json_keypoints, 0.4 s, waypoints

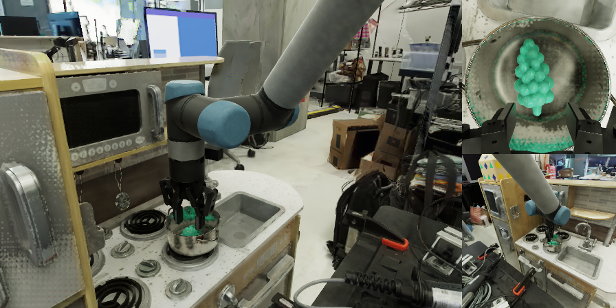R 666 10 95, -1 1 -100, -96 -27 1, 45. Camera 213 393 478, 61 -70 -36, -75 -66 2
{"arm": {"points": [667.3, 9.7, 215.2, 697.6, 19.2, 95.0, 634.8, 1.6, 95.5]}}

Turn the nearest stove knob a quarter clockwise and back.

{"arm": {"points": [640.1, 46.3, 260.8, 659.6, 52.1, 140.6, 619.2, 40.8, 140.9]}}
